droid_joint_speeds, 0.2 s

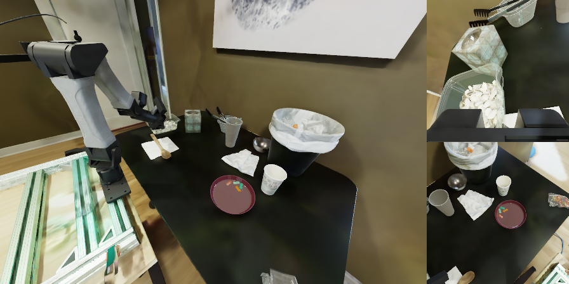R joints 47 91 31 22 30 51, 292 233 117, 83 16 -54, -10 -90 -42, 9. Camera 34 -481 514, 57 60 -56, 76 -65 6

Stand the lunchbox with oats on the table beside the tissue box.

[0.30, 0.42, 0.47, -0.15, 0.22, 0.20, 0.95]
